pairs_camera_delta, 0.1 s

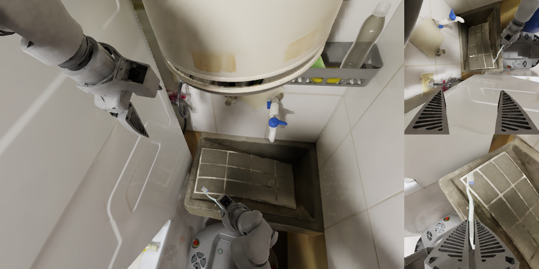R 98 321 892, -16 19 97, 73 -63 25, 10. L -131 -61 538, 23 25 94, -22 96 -20, 119. Camera 978, -14 -55 -83

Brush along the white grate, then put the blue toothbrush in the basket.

R: position x=+0 y=-7 z=-2 rotation rx=+0.3 ry=+0.3 rz=+0.1 grip=-6 | L: grip=-1
